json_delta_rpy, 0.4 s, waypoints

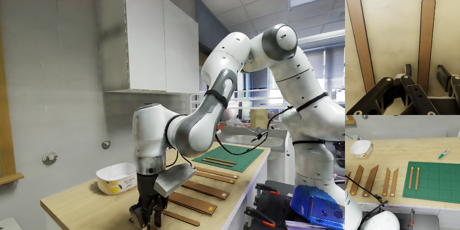R 377 476 12, 0 0 -100, -1 100 0, 39. Camera 49 797 362, 60 -80 -7, -80 -60 -4

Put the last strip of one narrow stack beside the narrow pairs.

{"arm": {"position": {"x": 1.6, "y": 0.3, "z": 0.9}, "rotation": {"roll": 0.1, "pitch": -0.1, "yaw": -0.1}, "grip": 0.41}}
